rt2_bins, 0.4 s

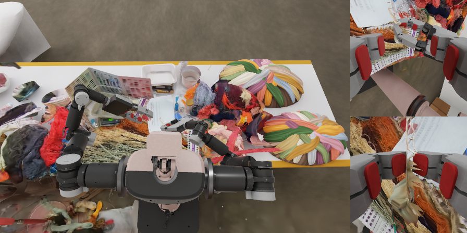R 439 42 133, 31 54 -78, 58 -76 -29, 7. L 411 148 321, 1 -70 -71, 0 -71 70, 91. Camera -170 -33 1473, 46 0 -89, 2 -100 1

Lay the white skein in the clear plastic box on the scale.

0 131 132 139 137 153 117 238 128 120 121 128 128 128 33
